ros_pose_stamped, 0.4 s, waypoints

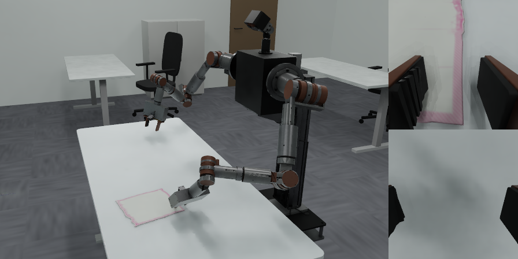R 447 -449 90, 25 -1 -97, 62 -77 17, 72. L 527 353 26, 14 -70 -70, -98 -19 -1, 37. Camera 946 1677 863, -32 -88 -34, -94 34 0
right_pose: {position: {x: 0.4467, y: -0.4485, z: 0.0898}, orientation: {x: 0.932, y: 0.338, z: 0.118, w: 0.048}}
right_gripper: {position: 0.0718}
left_pose: {position: {x: 0.5272, y: 0.3532, z: 0.0263}, orientation: {x: 0.709, y: -0.587, z: 0.303, w: 0.246}}
left_gripper: {position: 0.0375}

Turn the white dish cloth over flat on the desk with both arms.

right_pose: {position: {x: 0.4467, y: -0.4486, z: 0.0899}, orientation: {x: 0.932, y: 0.338, z: 0.119, w: 0.048}}
left_pose: {position: {x: 0.5270, y: 0.3533, z: 0.0220}, orientation: {x: 0.709, y: -0.588, z: 0.302, w: 0.246}}
left_gripper: {position: 0.0357}
